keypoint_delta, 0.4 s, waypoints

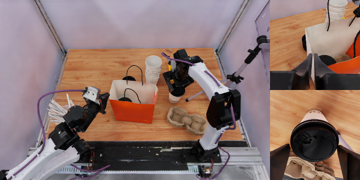R 225 816 510, -9 96 26, 94 -1 34, 85. L -140 662 378, 44 5 90, 90 -3 -44, 3. Camera 945, -2 85 52, 100 2 0

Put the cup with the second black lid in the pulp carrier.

R501499499508498505489500496 L499505500498508500506507496
